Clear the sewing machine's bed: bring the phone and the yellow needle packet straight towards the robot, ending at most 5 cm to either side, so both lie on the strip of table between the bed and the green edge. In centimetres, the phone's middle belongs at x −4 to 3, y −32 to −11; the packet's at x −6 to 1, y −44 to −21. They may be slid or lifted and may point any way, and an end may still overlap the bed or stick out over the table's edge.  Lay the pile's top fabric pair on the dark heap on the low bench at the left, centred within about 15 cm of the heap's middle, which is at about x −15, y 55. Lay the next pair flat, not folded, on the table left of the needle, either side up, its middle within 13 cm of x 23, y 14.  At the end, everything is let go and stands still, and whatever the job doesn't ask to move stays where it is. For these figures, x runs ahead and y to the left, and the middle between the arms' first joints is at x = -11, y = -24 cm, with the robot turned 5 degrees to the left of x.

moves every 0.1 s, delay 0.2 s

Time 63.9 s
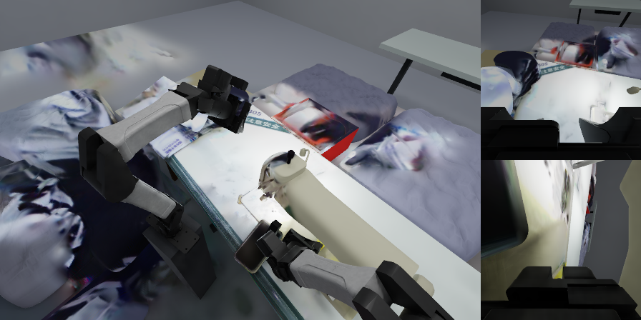C550 R567680312562546564532411533000 L497628395546566560579501438074

R499516500497499507500
R499516500497499507500
R499515500496499507500
R499515499496499506500
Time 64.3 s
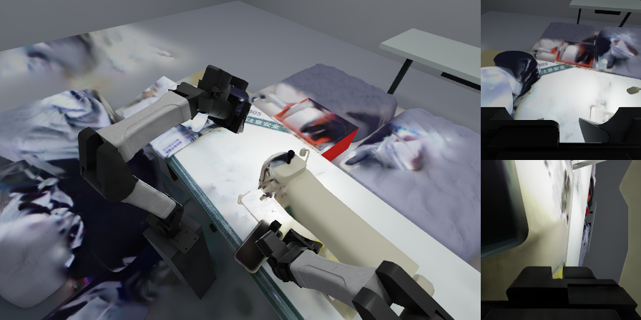C550 R567680312562546564532411533000 L497628395546566560579501438074

R499515499496499506500
R499515499496500507500
R499515499496500507500
R499514499496500506500
R499514499496500506500
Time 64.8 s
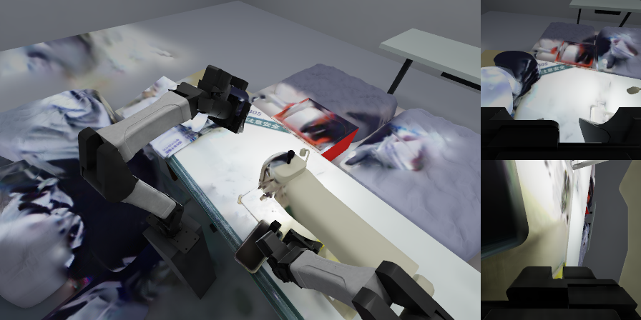C550 R567680312562545564532411533000 L497628395546566560579501438074

R499514499496500507500
R499514499496500507500
R499514499496500506500
R499514499496500506500
R499514499496500506500
R490515493495499508500
R481515486495498510500
R476515480494497511500
R472515474493497512500
R465516466491497512500
R462516460491497512500
R461516457490498511500
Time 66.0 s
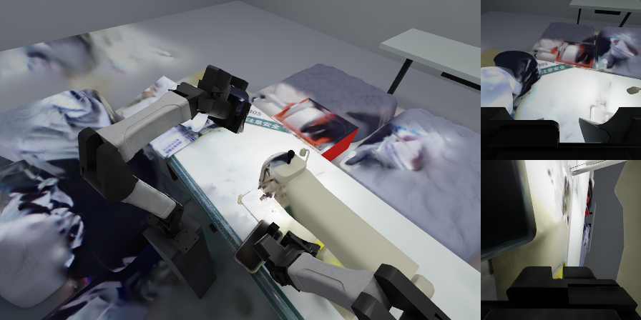C550 R564680310560546566533411532000 L497628395546566560579501438074

R461515457490500512500
R461515456491501512500
R463515456491502511500
R466515456491503509500
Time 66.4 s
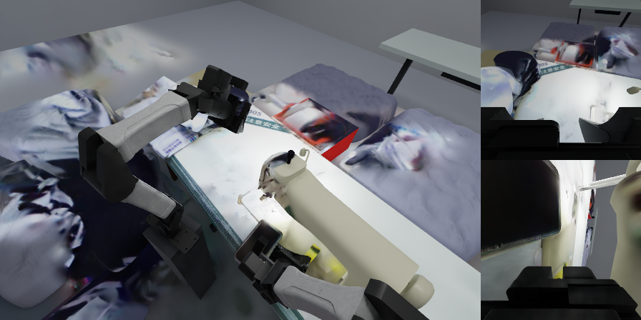C550 R554679300555549567535413535000 L497628395546566560579501438074

R468516456491503507500
R470515457492504505500
R471515456493504504500
R479514465493504504500
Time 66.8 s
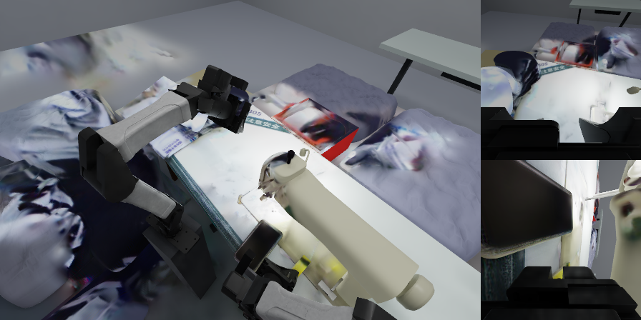C550 R543680290550554568540416537000 L497628395546566560579501438074

R489514475493505503500
R499501485494505502500
R503488491495505500500
R508472489495504498525
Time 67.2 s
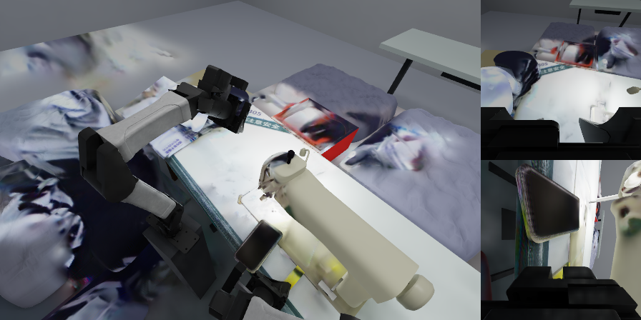C550 R537680283549555567541417538000 L497628395546566560579501438074

R511457487496503498525
R516438483498501499540
R519428479499501501540
R516441483500501500540
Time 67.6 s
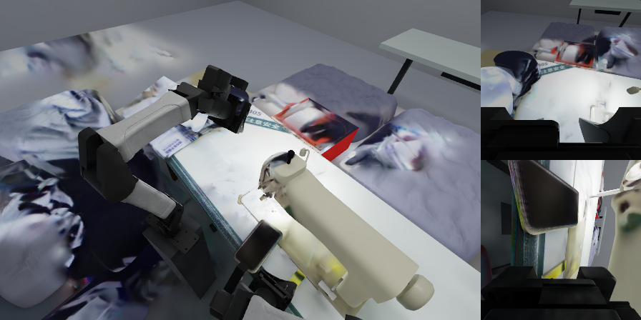C550 R539676281552557564540418541030 L497628395546566560579501438074

R513463486499500497518
R509484490498500495500
R506492493498500496500
R504493494498500497500
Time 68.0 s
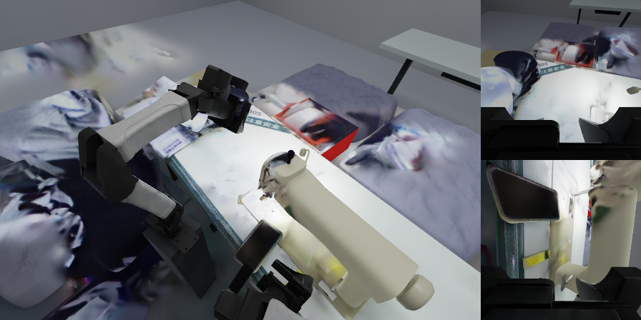C550 R543661278551558564543419539073 L497628395546566560579501438074

R504493494499500497500
R503494495
R501495497
R500496499
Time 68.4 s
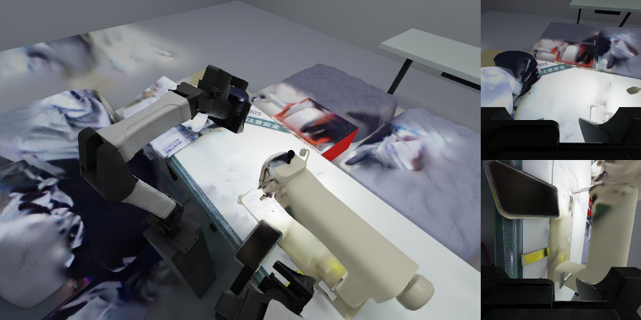C550 R544660277552557563541418540073 L497628395546566560579501438074

R499497501
R498498502
R497498502
R497498502
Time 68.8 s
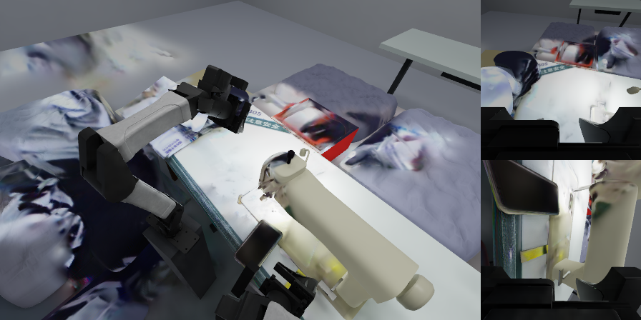C550 R544660276553557563539418541073 L497628395546566560579501438074

R497498502
R498499502
hold
hold
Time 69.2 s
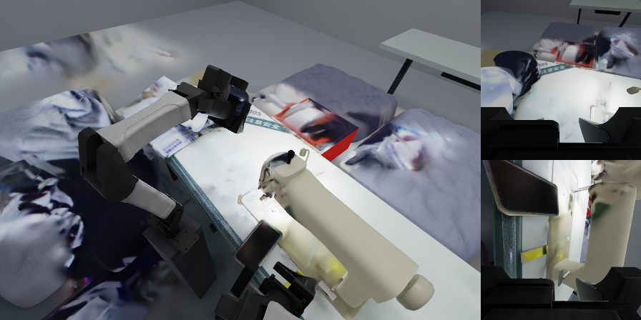C550 R544659276553557563540418541073 L497628395546566560579501438074

hold
L490502499498493496500
L480503498496487492500
L472505497494481488500
L468504497494478486500
L471503496494478484500
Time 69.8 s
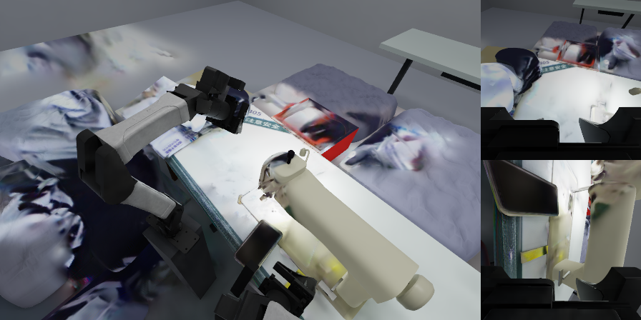C550 R544659276553557563540418541073 L494629395543566561582498443074

L473504496493478483500
L474505496493478483500
L475505497493478482500
L476505497493479482500
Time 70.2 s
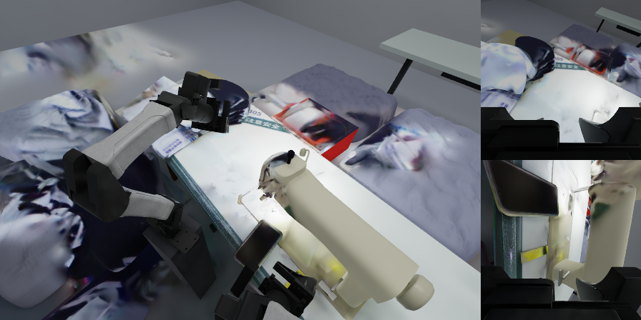C550 R544659276553557563540418541073 L482630394536565567592485465074

L477506497493479482500
L478506498493480483500
L479507498493480483500
L480508500494480482500
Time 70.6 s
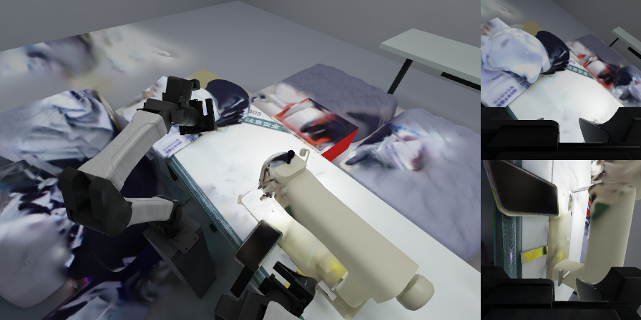C550 R544659276553557563540418541073 L472632394528564571595470489074

L481509500495480481500
L483508501497480480500
L485505504500481480500
L486503507502481480500
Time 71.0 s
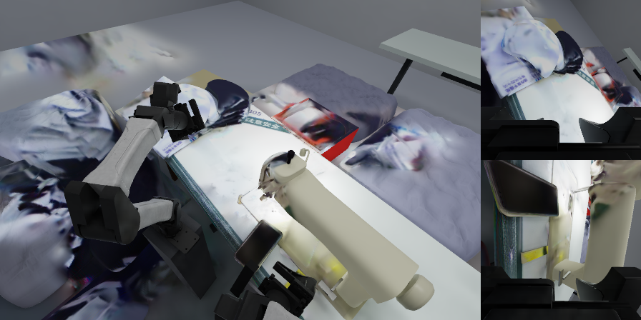C550 R544659276553557563540418540073 L464635394521565573589457513074

L486502509503481480500
L486502511504480480500
L486502512504480479500
L486501512504480480500
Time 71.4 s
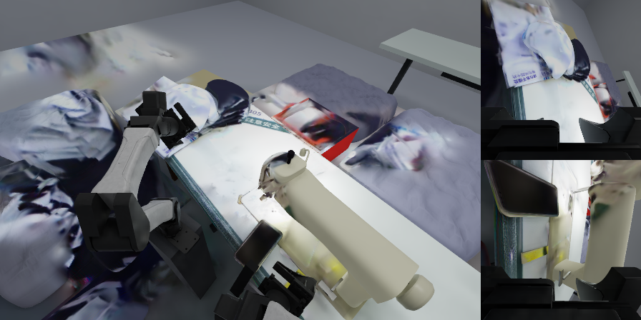C550 R544659276553557563541418540073 L457638395515563577576443532074

L485501513505480480500
L485501514505480480500
L484501514505479480500
L490498511505485485500
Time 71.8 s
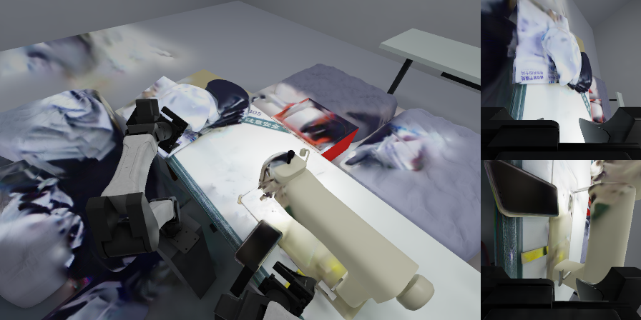C550 R544659276553557563541418540073 L451641397508560580557432546074

L491498511505486486500
L491498510505487487500
L488500509504486488500
L491500507503490491500
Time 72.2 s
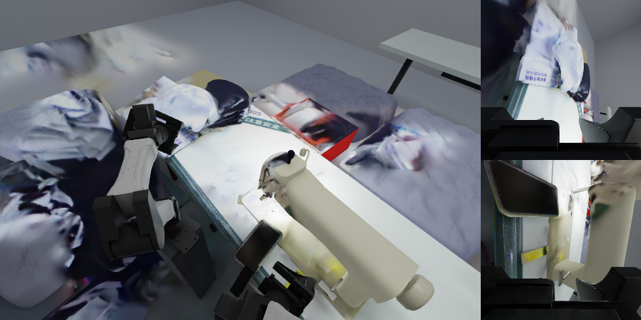C550 R544659276553557563541418540073 L447642400503557582539424552074

L492499507503491492500
L491500507503490492500
L490503506502489492500
L489505506501489492500
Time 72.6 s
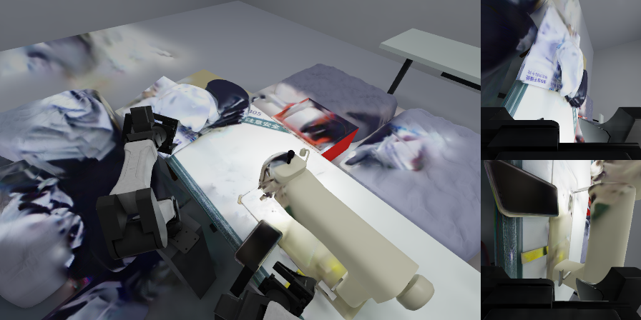C550 R544659276553557563541418540073 L445642401500556583528420554074

L488505506501489492500
L489504505501491494500
L492505504501493496500
L494505503500495498500
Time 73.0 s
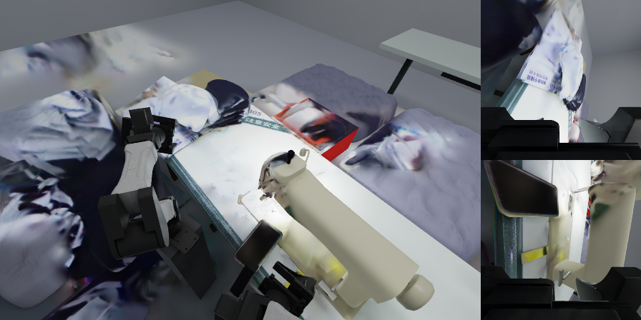C550 R544659276553557563541418540073 L444642402497555584518418554074

L495505503500496499500
L496504503500497499500
L496504503
L497504502
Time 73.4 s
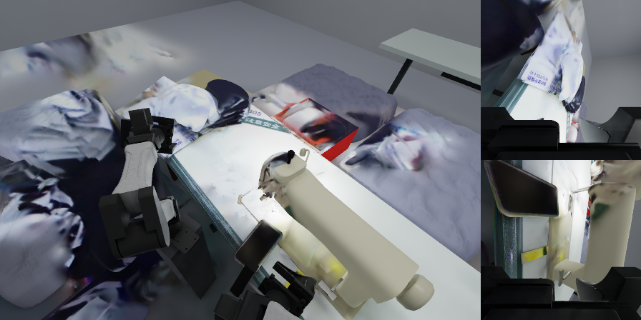C550 R544659276553557563541418540073 L443642403496554584515417554074

L497503501
L498501500
hold
hold
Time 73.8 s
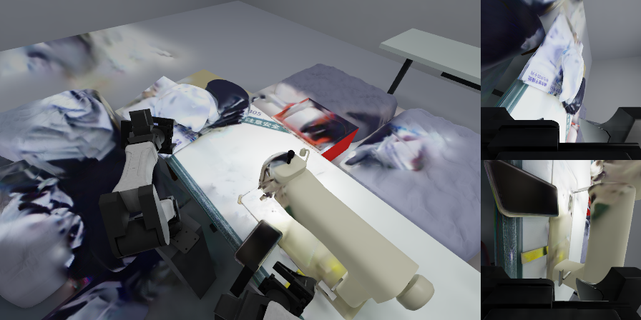C550 R544659276553557563541418540073 L442643403495555584513417555074

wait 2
L492503512498503503500
L484505525497507507500
L479504535497510510500
L480495541500514513494
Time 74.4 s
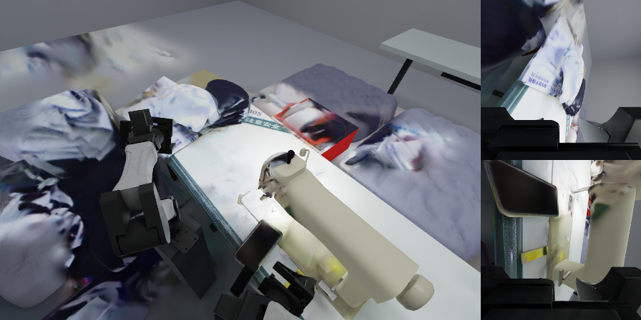C550 R544659276553557563541418540073 L440645404493556582513419557074

L482483543505517514494
L481477546507518515500
L480482546505518515500
L481487544503518515500
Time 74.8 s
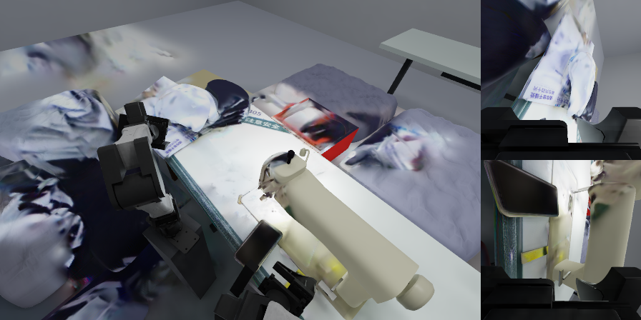C550 R544659276553557563541418540073 L432652415494564577522426564067

L481490543502518514500
L481491542501518514494
L480492542501518514494
L481495539499518514500
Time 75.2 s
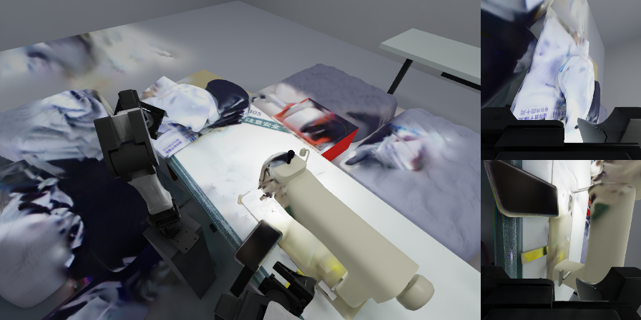C550 R544659276553557563541418540073 L424652428497565576538430561067

L482499536497517513500
L482502534495517512500
L483504532494517512500
L482505531494517512494
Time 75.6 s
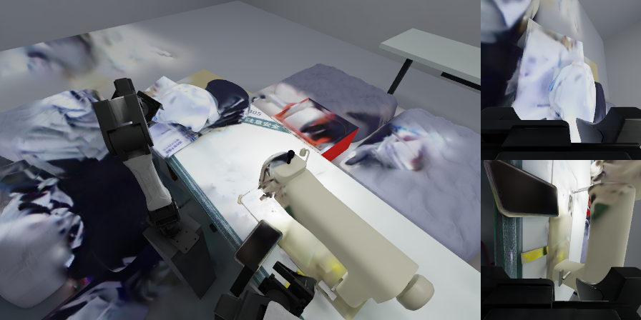C550 R544659276553557563541418540073 L415652442497564577554436555063

L483506530494517511494
L485506527493516510500
L491506517494513507500
L494505511494512506500
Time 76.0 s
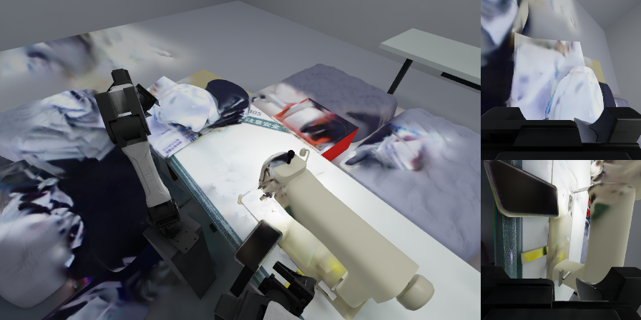C550 R544659276553557563541418540073 L407654455498566575567446550055

L496505508494511505500
L495504511495510505500
L496504510495509504500
L498505506495508503500
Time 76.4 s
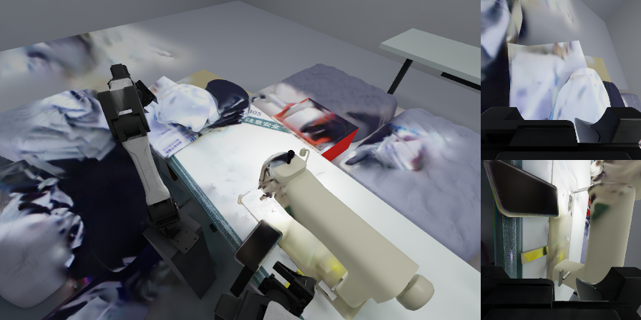C550 R544659276553557563541418540073 L403655461499569573575452546057

L499504504495508503500
L500504503495507502500
L499503503496507502500
L499503504496506502500
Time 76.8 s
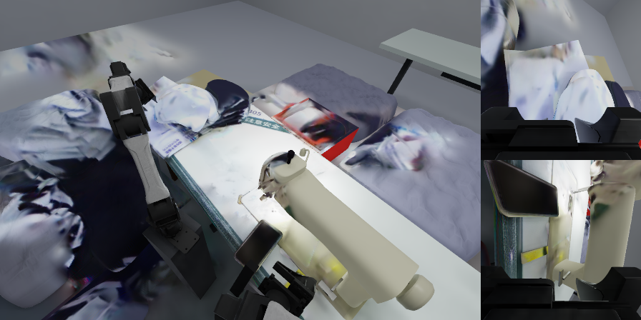C550 R544659276553557563541418540073 L401656465499570571578456544057

L500504503496506502500
L501503501497505501500
L503503498497505501500
L503503497497504501500
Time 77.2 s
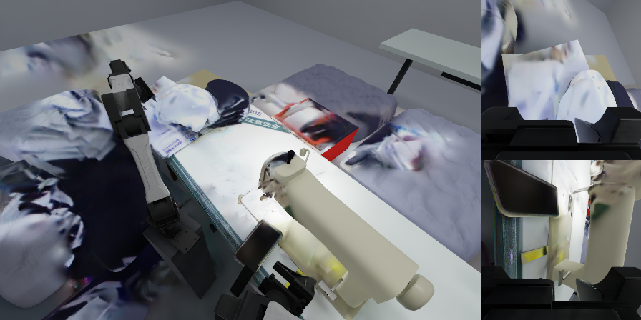C550 R544659276553557563541418540073 L399656467500571571580458543057

L503502497497504500500
L503502498497504500500
L503501498498504500500
L503501498498503500500
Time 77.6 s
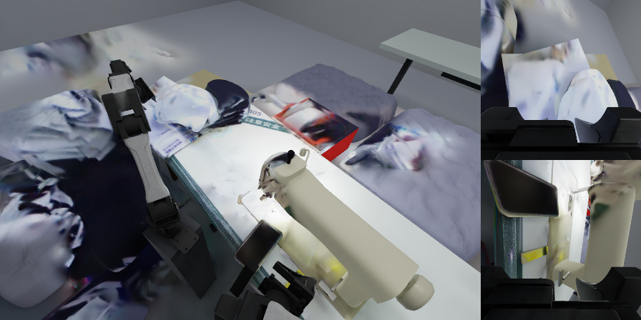C550 R544659276553557563541418540073 L399657467500572570581459542057

L504501498
L503500499
L503499501
L502499501
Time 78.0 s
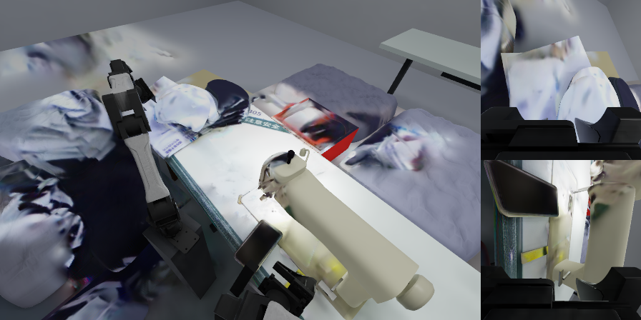C550 R544659276553557563541418540073 L399657466501573568582460542057

L501499501
hold
hold
L502508505
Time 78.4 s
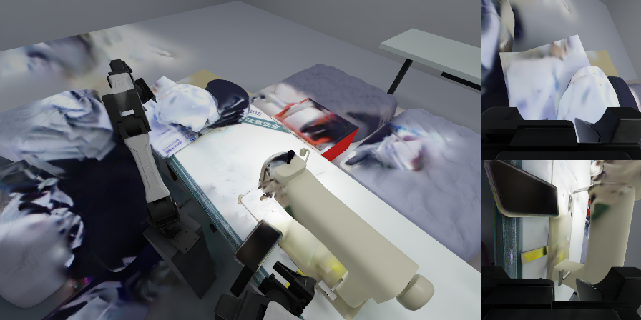C550 R544659276553557563541418540073 L400657466502573568582460541057

L504516510
L505524514
L504528517
L505527515
L504524512504499502500
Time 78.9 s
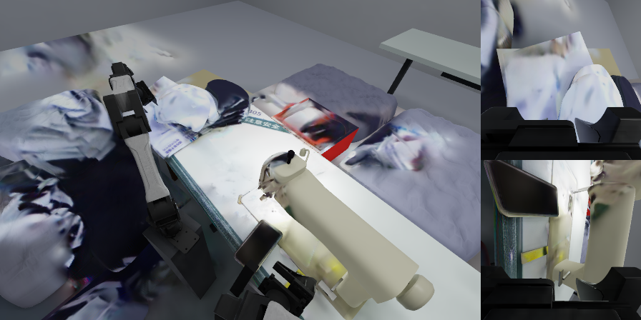C550 R544659276553557563541418540073 L400662467503575567582460542057

L503516509504499502500
L501510506503498501500
L501502506503498501500
L501503505
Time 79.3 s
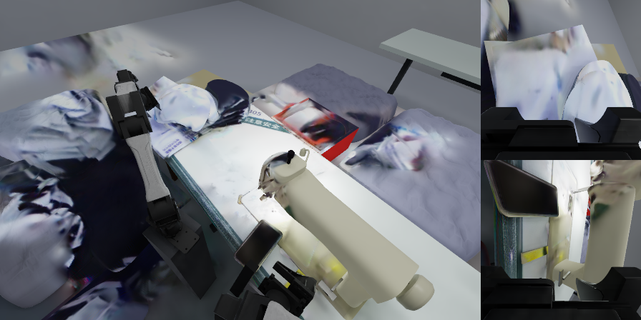C550 R544659276553557563541418540073 L401669469504574567582460540057

L502504503501498501460
L502504503501498501460
L502505501500498501460
L501508495497498500477
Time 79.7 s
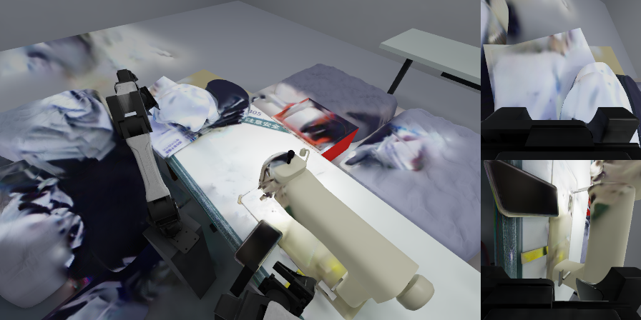C550 R544659276553557563541418540073 L401668471503572570582459539033

L502510492495498500489
L502508492495498500489
L502508492495499500489
L502499492496499500490
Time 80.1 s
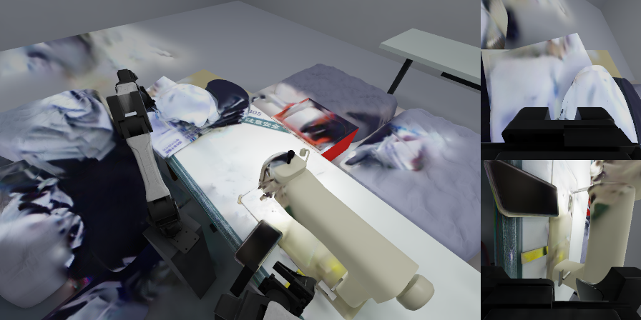C550 R544659276553557563541418540073 L401667472503570572582458538011

L502490492496499500490
L502480487496499499490
L502470483496500499490
L502460479497500499490
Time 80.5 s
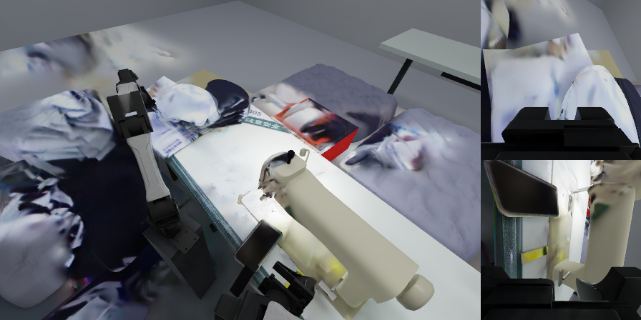C550 R544659276553557563541418540073 L401667472501570571582459539011

L500450479
L498451487
L495453496506501502490
L494455504509502502490
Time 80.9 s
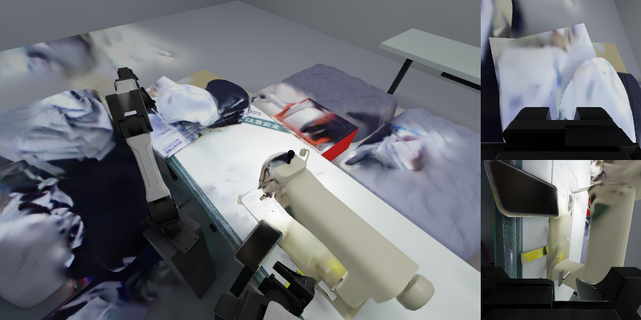C550 R544659276553557563541418540073 L403666465503577563581461544010

L493457508511502503490
L493456510512502503491
L493455511512502503491
L494457511512502503491
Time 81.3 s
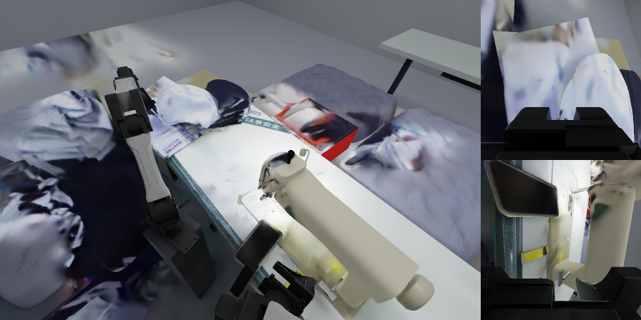C550 R544659276553557563541418540073 L403665462503580561580462546009

L494464510510502502491
L496478506507502501491
L498494504503501500491
L501507501
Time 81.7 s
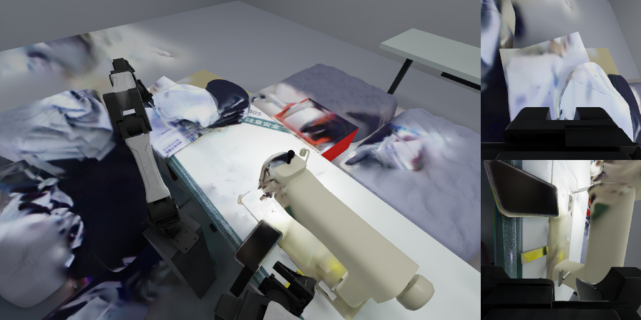C550 R544659276553557563541418540073 L402654465501574567582461542009

L502510502
L502510502
L501510502
L501510502
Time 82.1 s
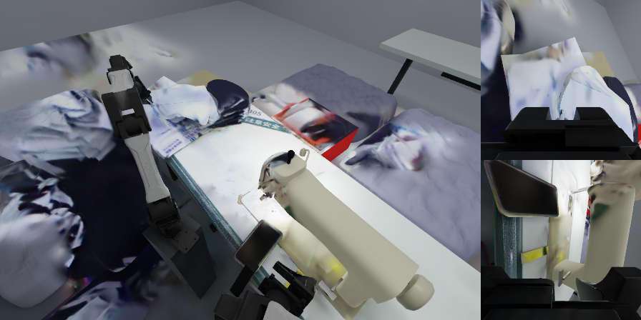C550 R544659276553557563541418540073 L401652465501572569582460540009

L501510501
L501510501
L500510500
L500511499
L500511499
L501511499
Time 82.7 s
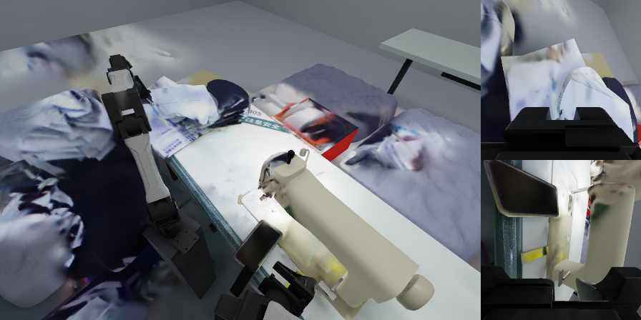C550 R544659276553557563541418540073 L401652466501572570582460540009

L501509499
L500506498
L500502499
hold
